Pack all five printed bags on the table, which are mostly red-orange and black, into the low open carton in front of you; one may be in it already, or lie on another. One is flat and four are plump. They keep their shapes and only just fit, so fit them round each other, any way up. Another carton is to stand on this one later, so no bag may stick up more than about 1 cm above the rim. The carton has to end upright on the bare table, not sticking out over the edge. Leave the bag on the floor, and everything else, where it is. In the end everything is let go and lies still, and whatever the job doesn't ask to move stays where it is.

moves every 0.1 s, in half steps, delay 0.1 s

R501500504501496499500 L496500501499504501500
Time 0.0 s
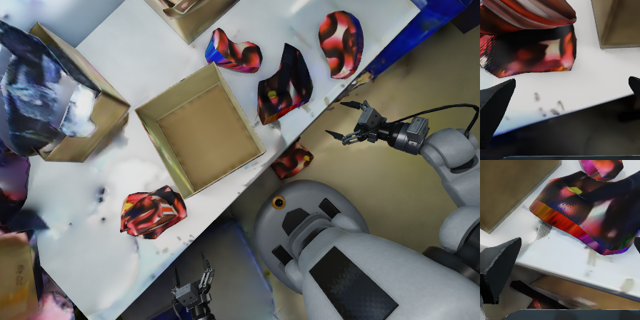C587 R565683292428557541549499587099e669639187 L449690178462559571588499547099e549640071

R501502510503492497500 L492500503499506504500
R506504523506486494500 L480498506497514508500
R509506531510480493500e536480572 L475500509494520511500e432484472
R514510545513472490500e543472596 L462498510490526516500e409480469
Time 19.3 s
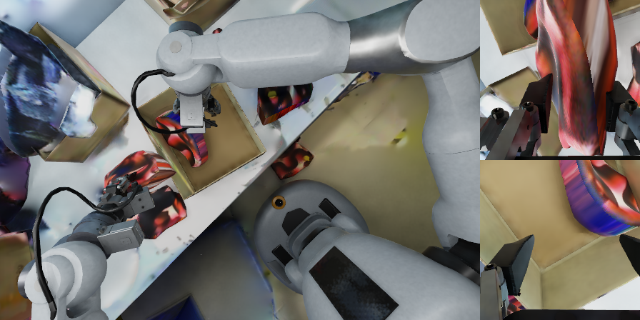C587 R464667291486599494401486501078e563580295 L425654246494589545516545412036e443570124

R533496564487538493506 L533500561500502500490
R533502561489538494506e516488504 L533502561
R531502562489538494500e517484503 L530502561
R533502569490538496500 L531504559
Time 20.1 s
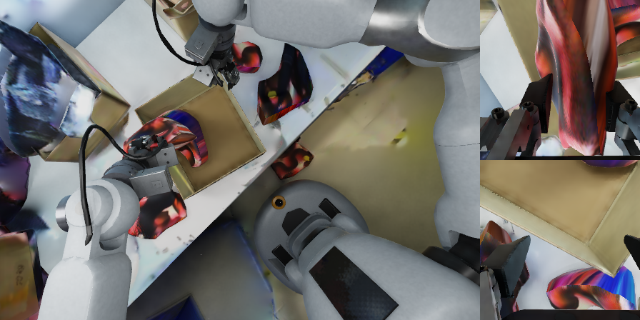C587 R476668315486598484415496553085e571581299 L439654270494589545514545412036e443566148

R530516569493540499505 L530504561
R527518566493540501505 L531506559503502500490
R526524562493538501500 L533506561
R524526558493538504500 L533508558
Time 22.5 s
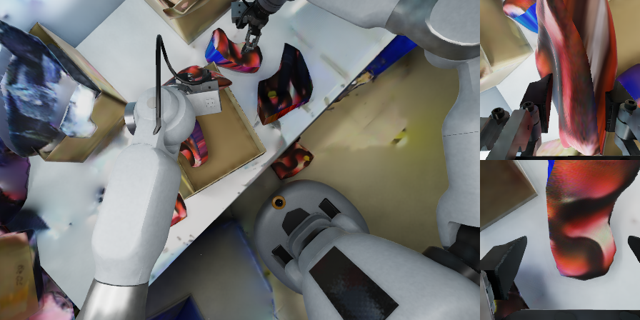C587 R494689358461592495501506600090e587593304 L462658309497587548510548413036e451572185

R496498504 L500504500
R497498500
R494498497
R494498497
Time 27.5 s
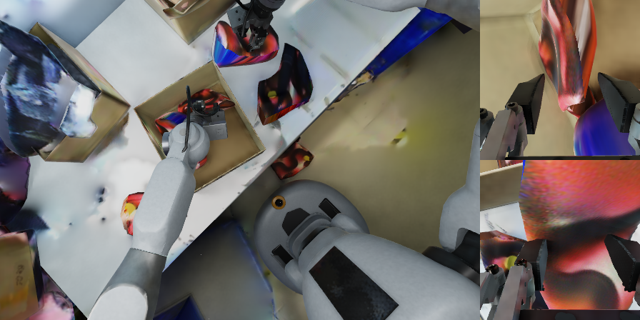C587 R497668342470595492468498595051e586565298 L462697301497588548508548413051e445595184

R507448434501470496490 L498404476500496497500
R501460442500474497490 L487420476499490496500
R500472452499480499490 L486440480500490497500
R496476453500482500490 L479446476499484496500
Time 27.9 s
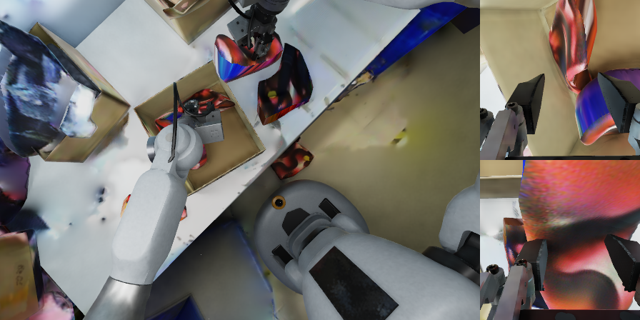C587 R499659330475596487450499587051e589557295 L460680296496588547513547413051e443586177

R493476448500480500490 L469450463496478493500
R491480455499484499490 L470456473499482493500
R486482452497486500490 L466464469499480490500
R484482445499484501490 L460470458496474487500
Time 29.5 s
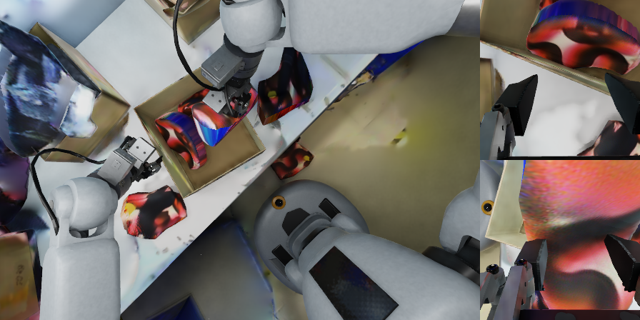C587 R483656287479594474424501565051e581552291 L427670263506592540578520441064e437584146

R462510439496496507490 L445530456500472483500
R466510446496496504490e482518504 L448534459501472484505
R472508455496496504490 L450542459500472486500
R476504465 L455544463500472486505
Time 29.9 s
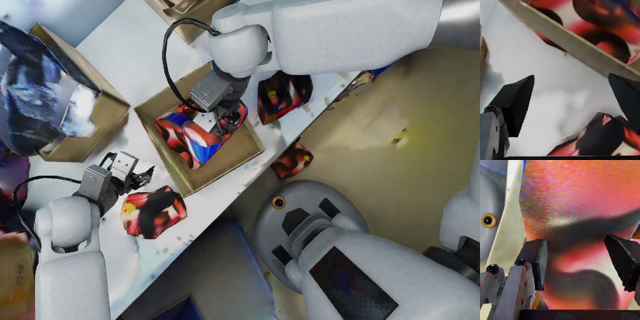C587 R477659277477593471423500563051e577554291 L418677255510590542590510457070e436587140

R483500475 L456544465500470486500e500510483
R489498483 L456550465500468489500e500508486
R491498489 L456552465500470492500
R493498493 L460554466497468492500
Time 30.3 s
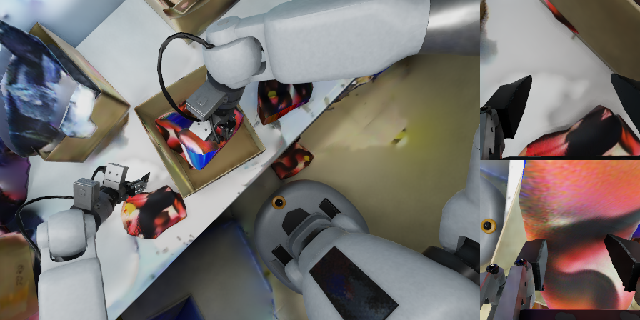C587 R474660273476592471422500563051e575555291 L410686249509589544597502477073e436590137

R494496494 L465560468496468493500
R496496496 L466556475497468494500e499510501
R494496497 L467560476496466496500e499506507
R494496497 L469558477494468500500
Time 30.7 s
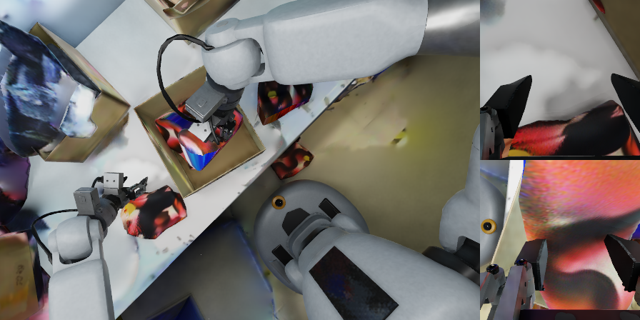C587 R474660272476592470422500563051e575556291 L403698243503590544600497500073e436595135

R496494499 L477550483494474500500
R497496500 L487540487494480500500
L487528493496484501500e500490520
L491522494499486501500e499480524
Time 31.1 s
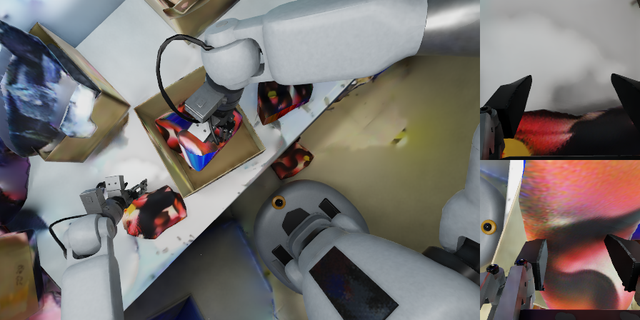C587 R474660272476592470422500563051e575556291 L398708239495592540598497518073e436597137

L487518493497488503500
L491514494497490503500
L497510500497494500500
L500510497499496499500e500484520
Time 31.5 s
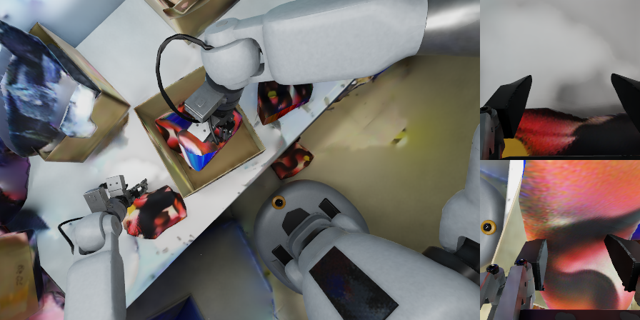C587 R474659272476592470422500563051e575556291 L396711238490592538597499526073e436595140

L496510499500494500500e502478524
L489508497499494501500
L493506499499494501500
L494504500
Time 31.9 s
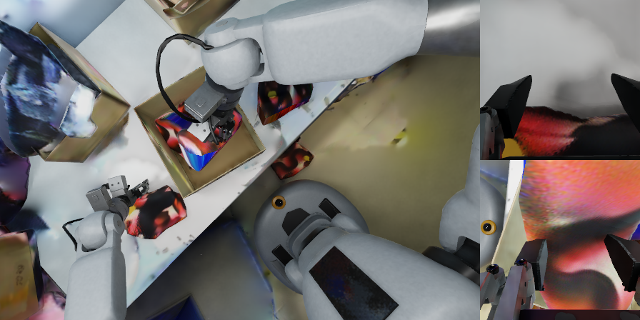C587 R474659272476592470422500563051e575555291 L396714238489592537596499529073e436593144

L500506497500496500500e501482518
Le501482518
L497496500
L497496503
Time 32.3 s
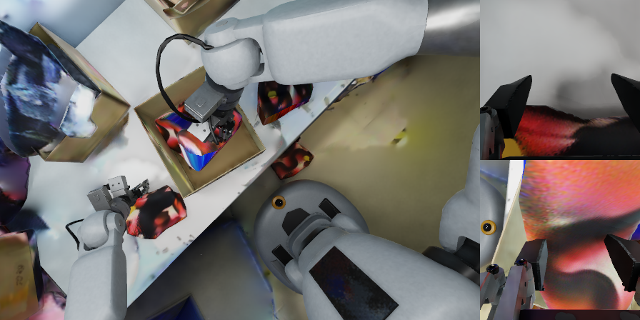C587 R474659272475592470422500563051e575555291 L396715237488593536595500532073e436591146

L499496501
L499496501
hold
hold
hold
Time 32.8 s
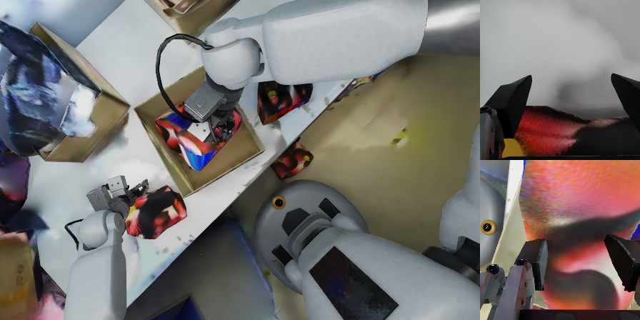C587 R474659272475592470422500563051e575556291 L395714238488593536595500532073e436591146

R499508501499502501490 L500506500
R497514503499504501490 L500514500
R499534504497510497490 L501530496
R499550504497514497490 L501542493e500508525
R497566508497514497490 L504546484e500506523
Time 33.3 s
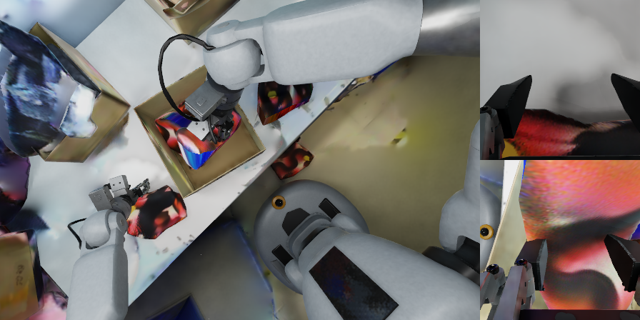C587 R472663273473592471425499567051e574558292 L396718238488592537595499532073e436592147

R500574508496512496490 L504544476
R503580508497510497490 L508534463
R503580506500506497490 L511526452
R504578501 L515514442497496500500
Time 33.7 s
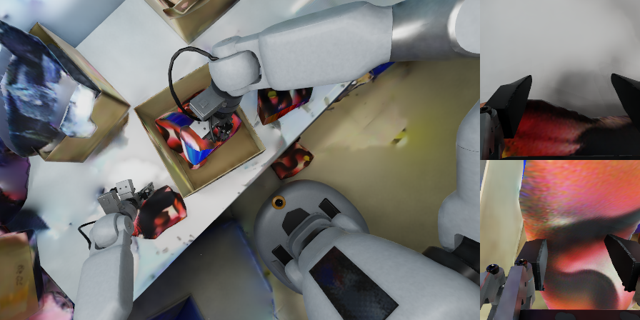C587 R471676275471591471431501572051e572565295 L397725233488592537595500532073e436593147

R503578503 L520504441499494499500
R503578506 L525500435499494499500
R504578504 L525502432499494499500
R501576507 L528502432500494500500
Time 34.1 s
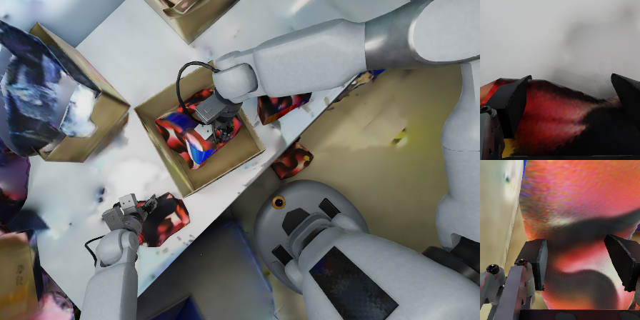C587 R471690276471591471431501573051e568573296 L399725220486593535593500537073e436592136

R500574511 L528502432500492500500
R497566520 L531504432500492497500
R497560525 L531502435500494497500
R496548530 L528502435500492500500
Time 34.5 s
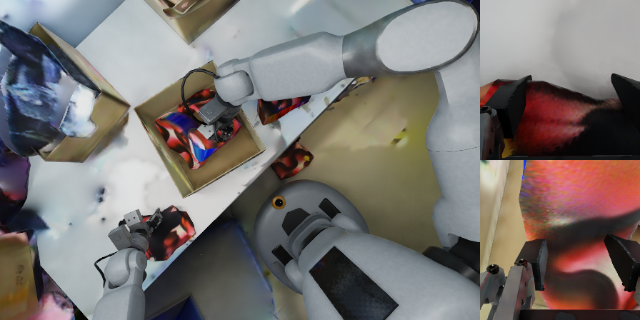C587 R470703279471591471431501573051e564581296 L404725206484593534591500542073e439591123

R494540531 L531502435500492500500
R494528528e493536501 L531502443499494499500
R497522525e497532503 L527500450499496499500
R497514514 L518500467
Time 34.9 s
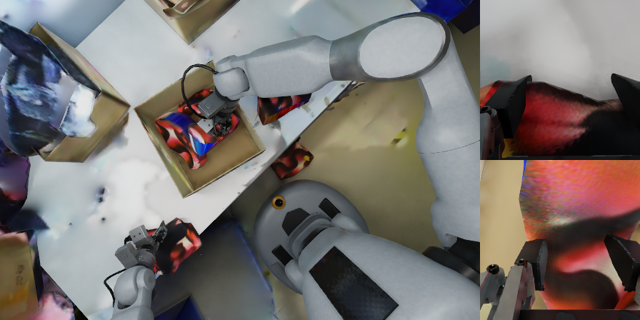C587 R468709284472591471431501572051e561587296 L408726194482593533588500547073e443591111

R501516513 L514502474500498500500
R506514506500500497517 L506498491
R507514504500500497517 L500494503
R507512501501500499515 L493478513
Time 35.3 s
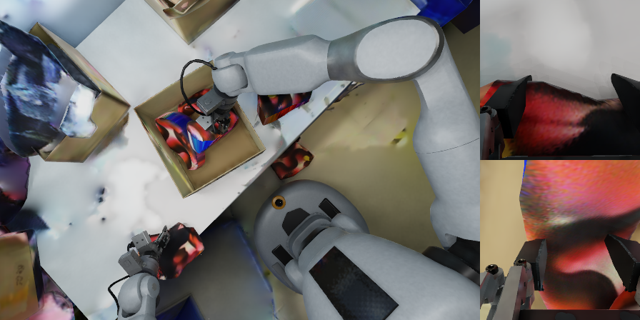C587 R467710287471591471432502573057e561589296 L410725190482593533588500548073e445592105

R507508499501498499505 L489464517
R507508496 L492452514506496497500
R507506499 L499450504510492496500
R506500500 L506456486518488493500e542510429
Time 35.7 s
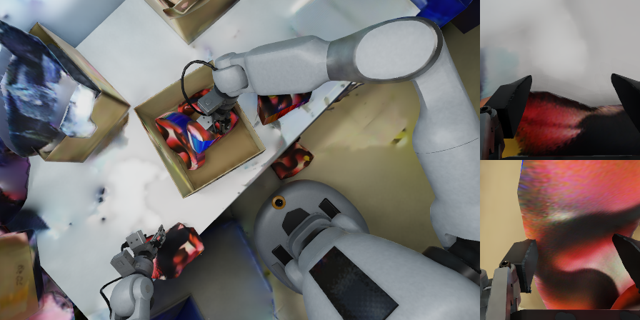C587 R467711287471591471431501573066e562590296 L409718192482592535587498550073e447591101

R507492501e511504506 L515460476523486491500e560532408
R510476507e520494508 L520472457525480489500
R509464508 L527476456530480487500
R507444510 L525482452530478487500
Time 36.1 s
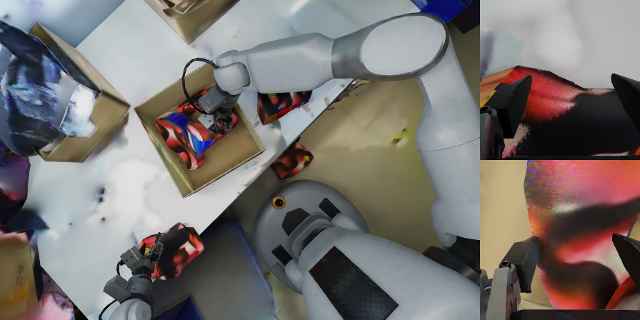C587 R469708288472592471431502572066e564589297 L412711185483586547579483558073e461600083

R509430511 L524480456528478489500
R503448508 L513484473518486493500e562524463
R503448503 L515492470514488491500e542496474
R506438500 L517490466517486491500
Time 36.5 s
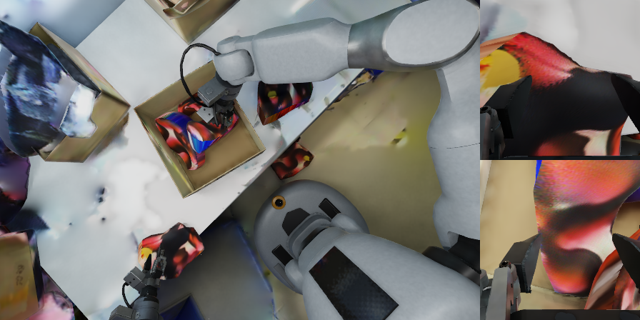C587 R471697290472592471431501572066e568582298 L416708178483578559570467564073e481614069

R503428506 L521496456517484489500
R504430510499502501500 L521494456518484487500e556492474
R513430513500504500500 L522492452521482487500e556482474
R509444514 L518500453513484490500
